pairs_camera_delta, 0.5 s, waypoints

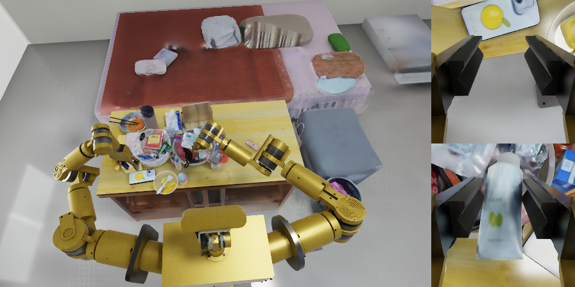R -73 23 1349, -6 7 100, 99 -13 7, 35. L -424 123 1255, 2 46 89, 100 7 -6, 40. Camera 1322, -1 -52 -85

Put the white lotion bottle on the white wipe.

R: position x=+1 y=-9 z=-16 rotation rx=+0.6 ry=-0.7 rz=-0.2 grip=-7 | L: position x=+0 y=+0 z=+0 grip=+1
